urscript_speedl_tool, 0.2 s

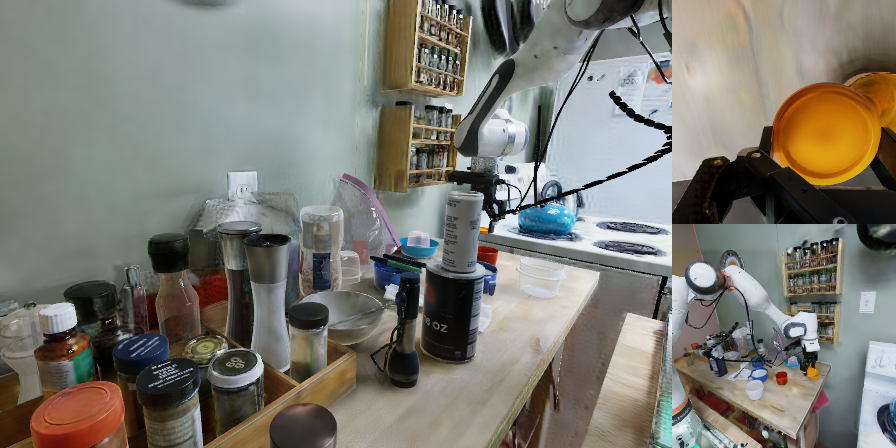R 438 242 1049, -1 100 1, -60 -1 80, 78. Camera 313, 0 22 98, 100 -2 0

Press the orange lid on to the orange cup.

speedl(in_tool([-0.003, 0.058, -0.010, -0.02, -0.01, -0.42]), a=5)
rq_move(96)
